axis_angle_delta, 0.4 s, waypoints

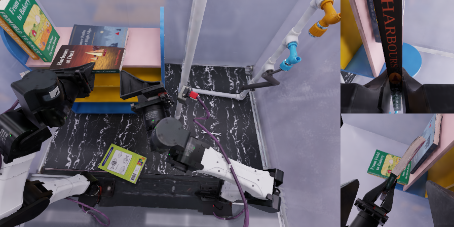R 251 60 511, 95 27 17, 23 -22 -95, 96. L 302 198 502, 96 8 -26, 26 2 97, 14. Camera -28 -41 903, 44 0 -90, 4 -100 2

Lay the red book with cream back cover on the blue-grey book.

right position: 0.0 0.1 0.0; rotation: -0.05 0.12 0.99 0.2; gripper: 9.6
left position: 3.2 -0.6 -0.1; rotation: -0.10 0.43 -0.90 3.7; gripper: 0.0
